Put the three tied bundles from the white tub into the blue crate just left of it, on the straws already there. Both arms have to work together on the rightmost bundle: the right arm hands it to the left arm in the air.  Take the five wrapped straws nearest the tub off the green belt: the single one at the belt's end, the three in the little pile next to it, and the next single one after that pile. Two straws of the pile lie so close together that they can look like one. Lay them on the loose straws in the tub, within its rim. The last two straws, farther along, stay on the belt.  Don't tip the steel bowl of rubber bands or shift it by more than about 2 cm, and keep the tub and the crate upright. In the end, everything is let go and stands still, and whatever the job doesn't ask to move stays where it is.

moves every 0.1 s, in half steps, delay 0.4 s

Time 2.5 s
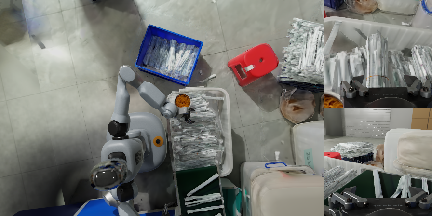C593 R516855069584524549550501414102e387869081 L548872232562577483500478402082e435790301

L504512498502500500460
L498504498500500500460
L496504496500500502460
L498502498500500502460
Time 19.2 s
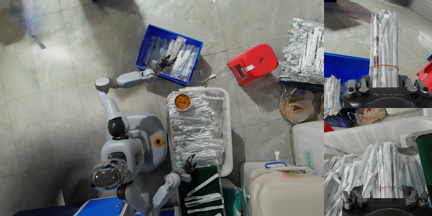C593 R550881152562571534516531406077e463854051 L508909358564550559577462449054e379842285

L532632497480492540490e634570478
Re512464483 L532616497483492537490e637562470
R502500498e512462481 L528598498485490531490
R502500496 L518574502490494521490
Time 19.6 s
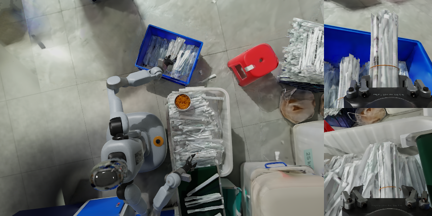C593 R550881152562571534517531406077e465849048 L509937364546567558588475459054e397852287

L510556505495496512490
L499544506
Re507476489 L500542500
Re507478491 L500524500
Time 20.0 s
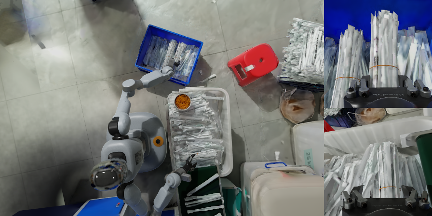C593 R550881152562571534516531406077e466845047 L514960362525582551594493465054e422862282

L500506500
L504496502
L506496503
L506496503
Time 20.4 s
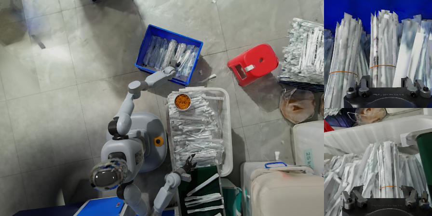C593 R550882152562571534516531406077e467844046 L514969362521584550594497467054e431864279

L504496502
hold
hold
hold
R516524497494500499500 L500498500500500500526
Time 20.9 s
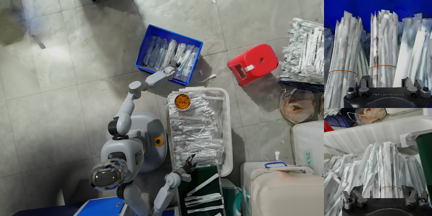C593 R550882152562571534516531406077e467843045 L515970362521584550594497467054e432864279

R531546495488502497500 L500498500500500500526
R542574504490502499500 L497476494500500500522
R549590512492500501500 L493454487500500500507
R541580512 L496414478
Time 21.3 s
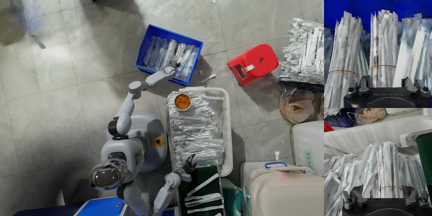C593 R550882151562571534516530406077e467843046 L515969362521584550594496467054e432864279

R529560511 L497390468
R515530507500502502460e515498507 L509370463503506492513
R504512502500502502460e514488499 L516366455503508488513
R504500500498500498460 L520368452503510484509e431480510
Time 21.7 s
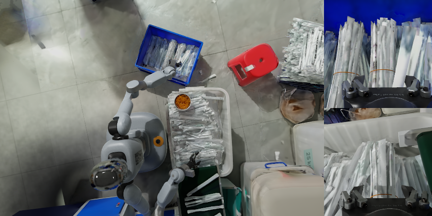C593 R559895152563572529516524404077e471848051 L513963361520584550595497467078e426863281

R504500498498500498460 L526368450504512480500e438486503
R502502500500500500460 L527368448504512480500
R502500500500500500460 L528366450506510480500
R502474502e512482495 L528368450506510480500
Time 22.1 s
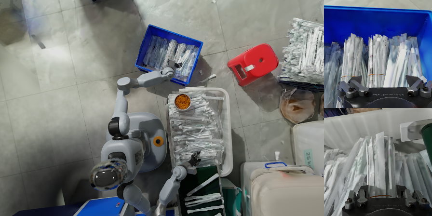C593 R562901154563573528515524404053e473849053 L514937354526582551593492465089e411857286

R502448504e520476496 L527370448504512480500
R508406523506498499490 L529374442502514480500
R508382541512496501490 L532378435500516480500
R521384578526494500490 L535388421498520482500
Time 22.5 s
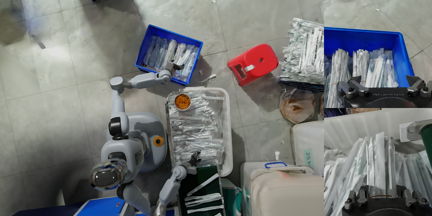C593 R562901154562573528515524404053e474849053 L520911345540576551589481458090e401853287

R528402611540494503490 L538394413496524482500
R529434627547492508490 L543408401489526483500
R533446629551492509490 L545416394487528483500
R529458629551492511490 L546426388485532485500e500470518
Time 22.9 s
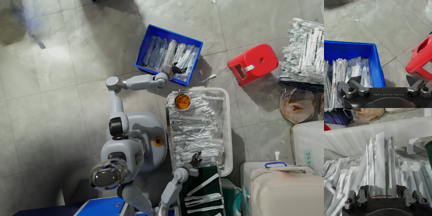C593 R562884160560573534516530406053e479845055 L526886332556569546580469449090e396850288

R529460629551492513490 L547436382483534484500e500458524
R529462631553492515490 L539450381481532486500
R531462629553492513490 L535462375477532488500
R528468619547494512490 L529464370475532486500e503480510
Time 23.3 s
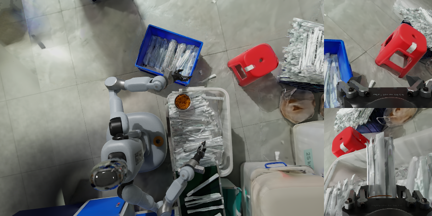C593 R567869186553559561520561424053e486850065 L535868311571565527565455438090e396849289

R524474611541494512490 L524468368473532486500e497476512
R519480582531496509490 L510484364471530487500
R513490555522496506490 L504492364469528489500
R508496527510498503490 L498496357465526489500e494506495
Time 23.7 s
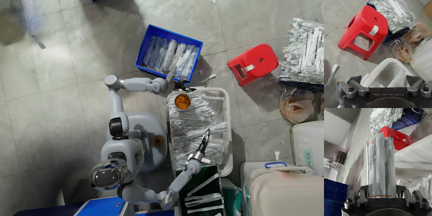C593 R572859212544535583518587454053e490858080 L543857285581558499543438434090e397845291

R503502508 L494498359463524487500e492504495
L487510370467524491500
Re509488491 L488512381466522493500
Re509486489 L494506411476516494500
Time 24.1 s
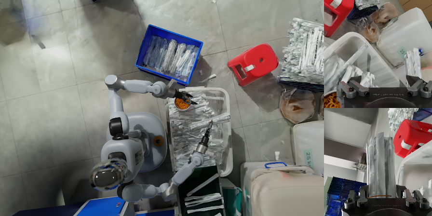C593 R575854227539520590514595473053e492862091 L546852257583546469522421443090e397845291

L493504437484510497500e506500501
L497500468492504497500e503488508
L497504488
L498504498
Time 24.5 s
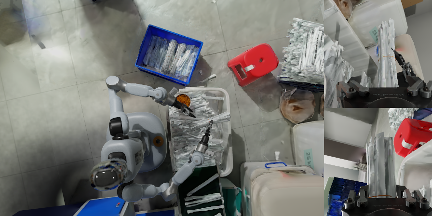C593 R575855228539519590513596474053e492862092 L544853232580530448508408461090e396848290

hold
hold
hold
hold
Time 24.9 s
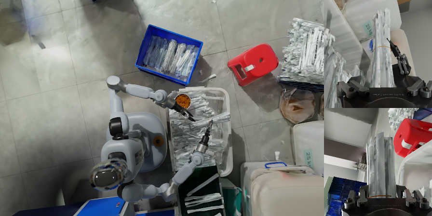C593 R576855228539519590514595473053e493861091 L544852226579525444506406465090e397848290

hold
L519506486
L539512471
L562518457
L577522447
L566518454
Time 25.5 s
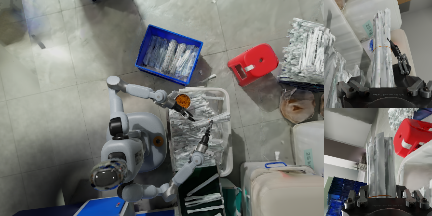C593 R576855228539519590514595473053e493861091 L544853225579526444506406466090e399849289

L547512466
L525506486500500500460
L510500495500500500460
L504500500500500500460
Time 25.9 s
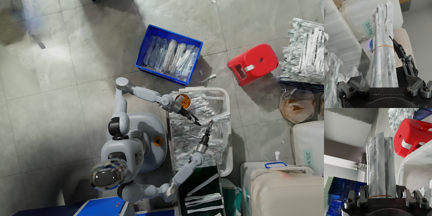C593 R576855228539519590514595473053e493861091 L556857217579526444506406465090e411856287

L502498500500500500460
L502498500500500500460
L502496500498500500460
L502498500498500500460
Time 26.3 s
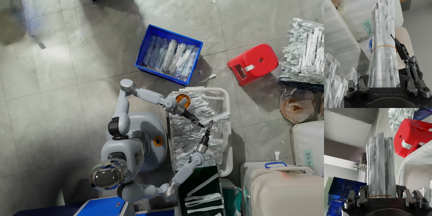C593 R576854228539519590514595474053e493861091 L561858214578526444506406465059e417859285

hold
hold
hold
R500500500500500500527
